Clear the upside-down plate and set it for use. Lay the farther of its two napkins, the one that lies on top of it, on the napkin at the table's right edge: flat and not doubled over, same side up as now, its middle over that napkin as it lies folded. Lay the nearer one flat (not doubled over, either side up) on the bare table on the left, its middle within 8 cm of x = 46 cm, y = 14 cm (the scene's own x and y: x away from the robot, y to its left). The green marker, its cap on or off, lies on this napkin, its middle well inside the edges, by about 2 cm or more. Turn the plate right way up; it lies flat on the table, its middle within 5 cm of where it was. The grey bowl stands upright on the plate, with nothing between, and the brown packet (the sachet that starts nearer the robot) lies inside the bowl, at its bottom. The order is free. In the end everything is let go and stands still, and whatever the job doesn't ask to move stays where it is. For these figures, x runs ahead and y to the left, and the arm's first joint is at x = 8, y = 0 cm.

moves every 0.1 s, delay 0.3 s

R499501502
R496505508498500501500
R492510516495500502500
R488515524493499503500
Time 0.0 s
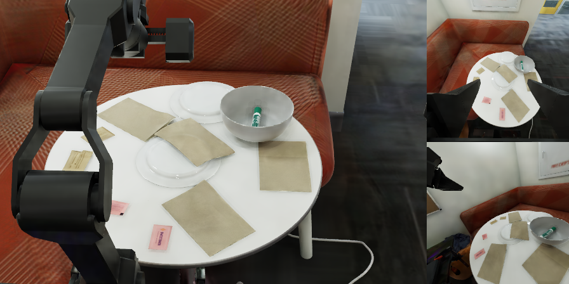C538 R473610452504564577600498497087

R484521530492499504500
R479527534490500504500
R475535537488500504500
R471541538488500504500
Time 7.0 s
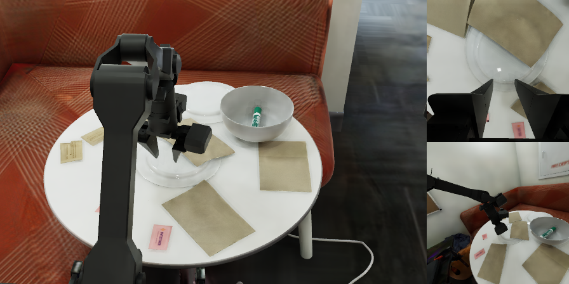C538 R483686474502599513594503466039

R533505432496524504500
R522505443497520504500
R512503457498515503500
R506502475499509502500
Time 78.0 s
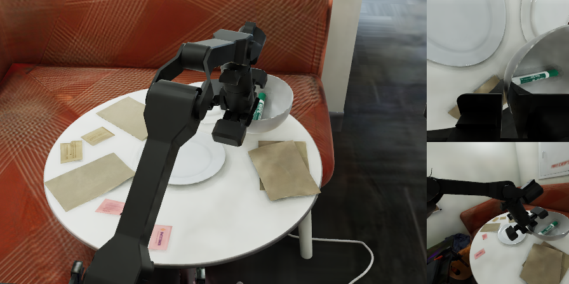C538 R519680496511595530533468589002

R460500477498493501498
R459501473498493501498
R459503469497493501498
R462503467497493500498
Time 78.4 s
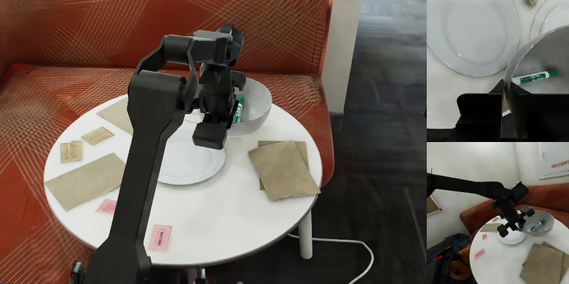C538 R506679490508596528526470592002

R466504468498493500498
R472504471499494500498
R480503477499496500498
R488502485
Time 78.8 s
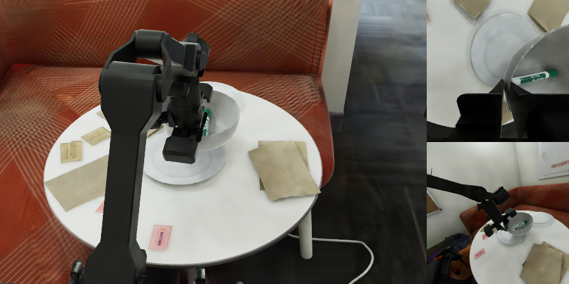C538 R491679477505597526517474595002

R496501494
hold
hold
hold
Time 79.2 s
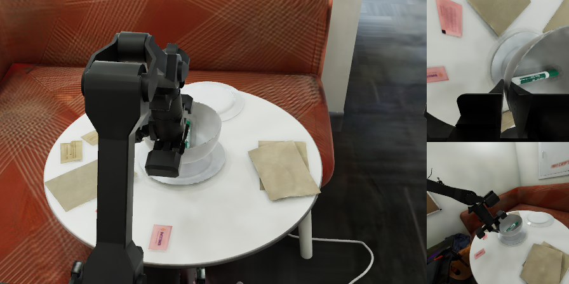C538 R483680469503597525512475596002

hold
R500505500
R500511500499499499498
R499513501
R499514501
R500513501
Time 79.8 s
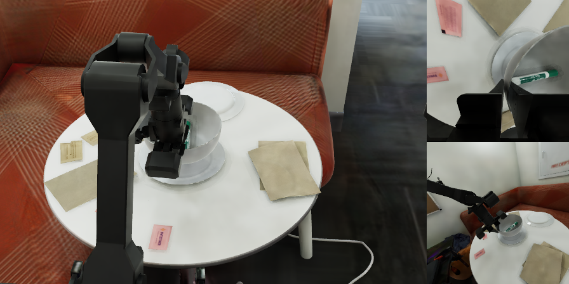C538 R484681469503597525512475596002

R500511500
R500506500499500499536
R499502500499500500536
R501501500500501500528
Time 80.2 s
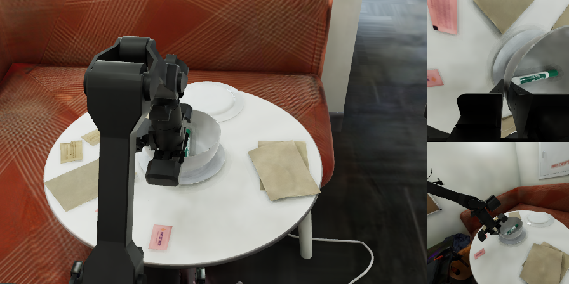C538 R483686470504597524512475596002

R500501500500500500507
hold
hold
hold
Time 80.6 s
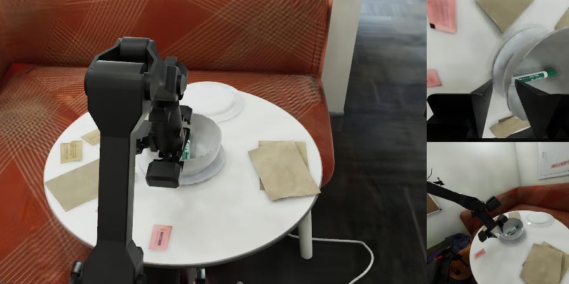C538 R484687470505597524512476596039

hold
R500496499
R499491498
R500487499
R500487499
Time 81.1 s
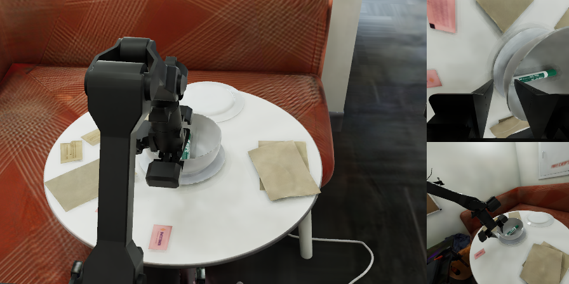C538 R484687470505597524512476596038

R500488498
R500487498
R499487498
R499487499
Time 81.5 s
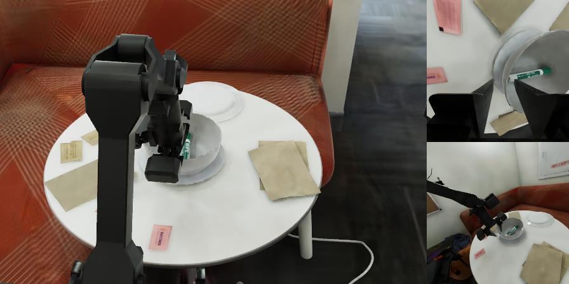C538 R483683469505597524512476596038

R500487499
R500487498
R500492499
R500497500
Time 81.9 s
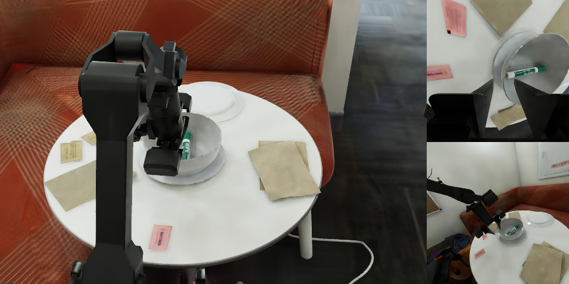C538 R483678468505597524512476596038

hold
hold
R500499501500501500500
R500499503500504501500
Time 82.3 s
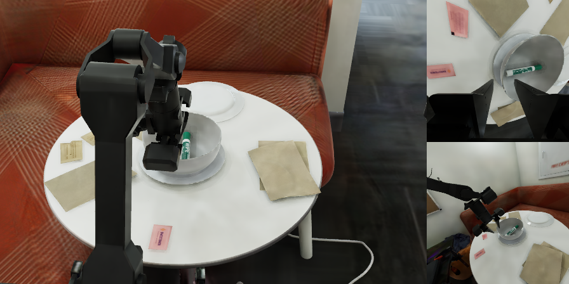C538 R483675468505597524512476596038

R501499506500508502500
R502500509499512504500
R502499511499515504500
R502498512499518505500
R502499514499521506500
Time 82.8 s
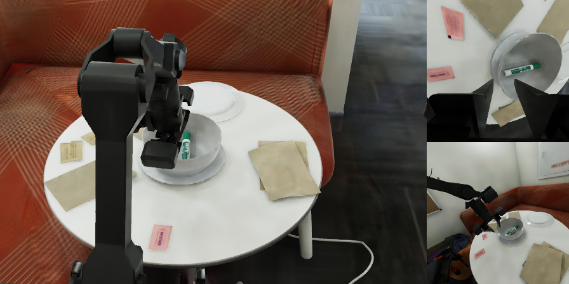C538 R483675470505597523519476595038

R502499516499523507500
R503500515499525507500
R502499515499527507500
R503499516499528506500
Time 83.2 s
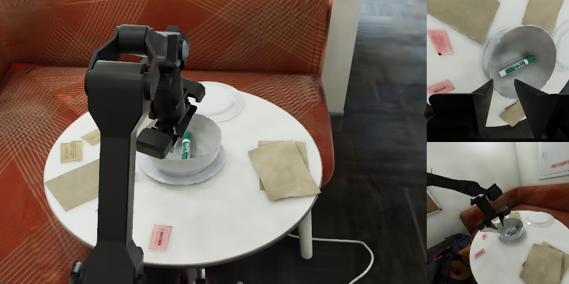C538 R484674475504598521545479587038

R503500516498528506500
R502501515498527507500
R502501513499527507500
R502502512499526506500
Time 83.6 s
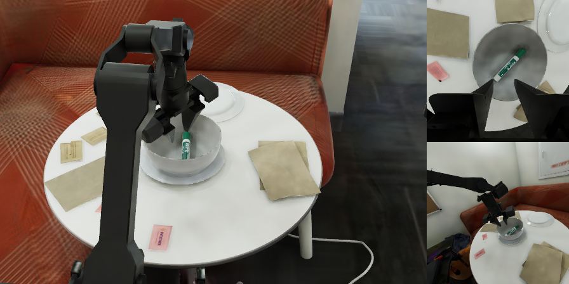C538 R485674481504598518575485564038

R502503511498525505500
R502502509498522504500
R502501507499520504500
R502503506499518504500
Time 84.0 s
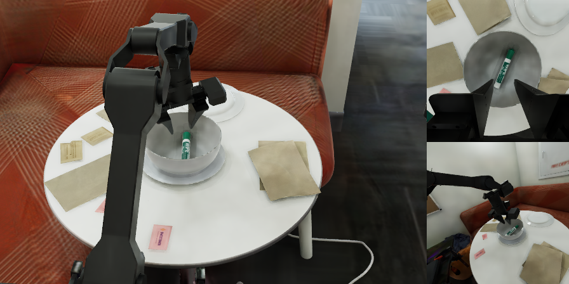C538 R486674487503599515594492532038

R501502505499515503500
R500501504499510502500
R500501502500506501500
hold
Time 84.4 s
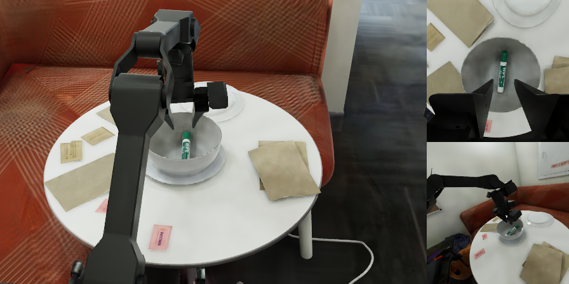C538 R487675490502599513600497506038

hold
hold
hold
hold
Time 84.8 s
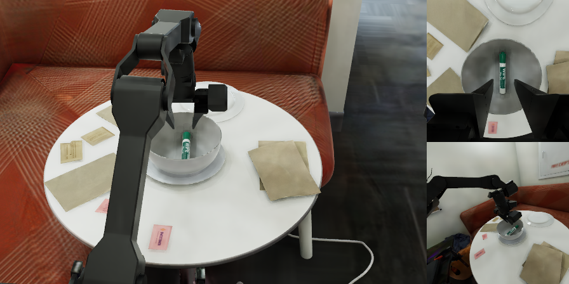C538 R487676490502599512600498498038

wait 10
R501506499497499500500
R502511499495499500500
R501515499495499500500
R500515499495500500500
R501515500497500501500
R501515499497500500500
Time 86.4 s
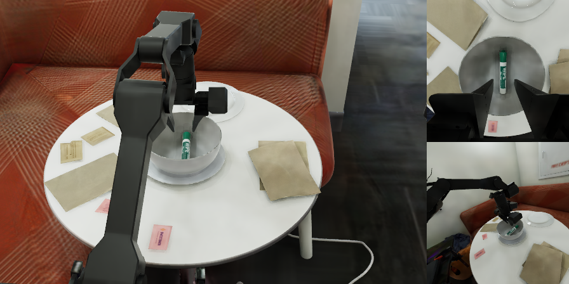C538 R487678490501600508600499499038

R500515500
R501514501
R499514501
R500515501
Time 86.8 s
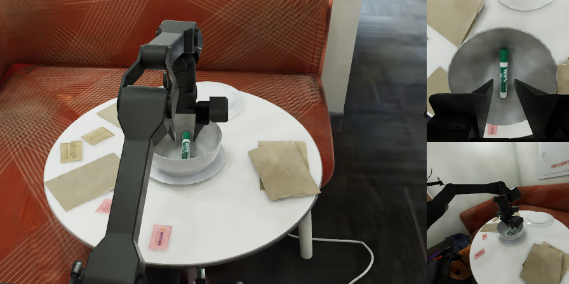C538 R487684489501600504600499499038

R500515500
R500515500
R500509500500500500495
R500503500500500500495
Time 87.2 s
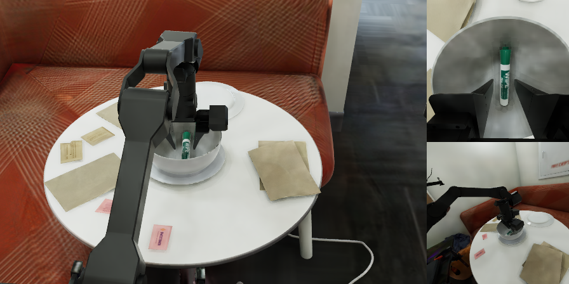C538 R487690489501600503600499499038

R500501500500500500490
R500500501500500500490
R500500500500500500490
R500500500500500500490
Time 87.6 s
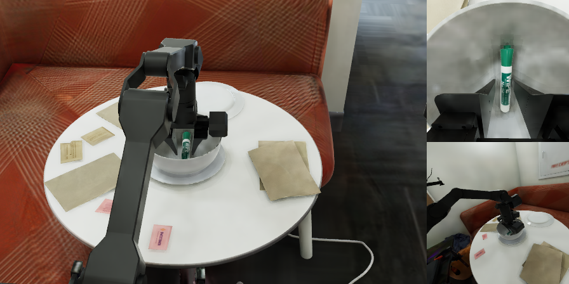C538 R487693489501600503600499499029

R500500500500500500491
R500499501501500500492
R500500500500500500493
R500501499500500500493
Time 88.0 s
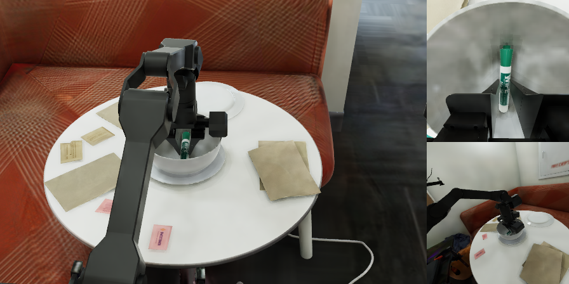C538 R487693489501600503600499499016

R500500500500500500495
R500500500500500500505
R500494501
R500490500501500500500
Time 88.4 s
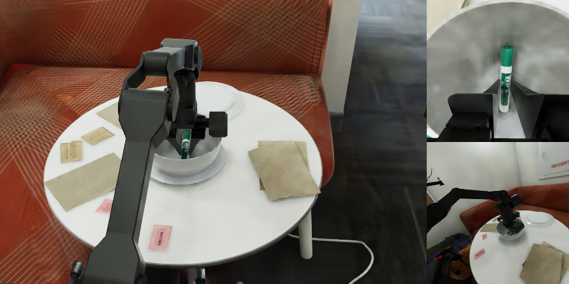C538 R487693489501600503600499499014

R499487500
R500486500502500500500
R500486500
R500487499502500500500
